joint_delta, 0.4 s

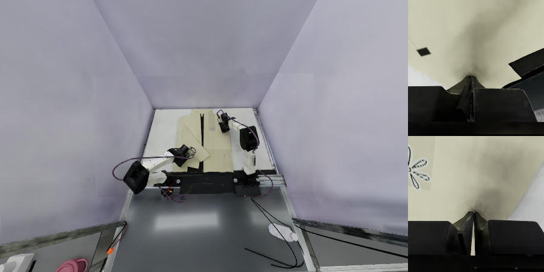R joints 17 123 90 -35 2 0, 447 -171 26, 38 8 -92, 28 -96 3, 0. L joints -39 69 31 -43 -2 7, 132 212 24, 14 -8 -99, -71 -70 -5, 0. Camera -153 16 959, 51 0 -86, -1 -100 -1

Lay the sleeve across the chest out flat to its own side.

R452491478509489436500 L438585553534508403500
